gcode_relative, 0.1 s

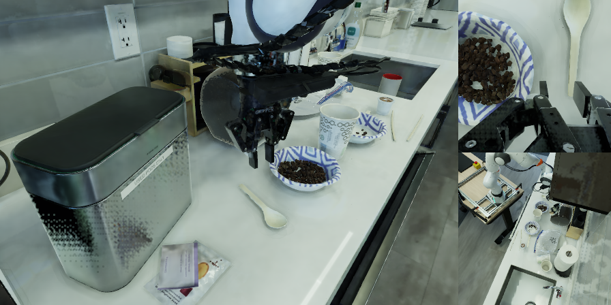R 476 296 78, -13 -3 -99, -2 100 -3, 34. Camera 78 571 401, 75 -38 -54, -45 -89 1

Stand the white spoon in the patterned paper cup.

G91 G1 X-0.2 Y1.8 Z-2.3
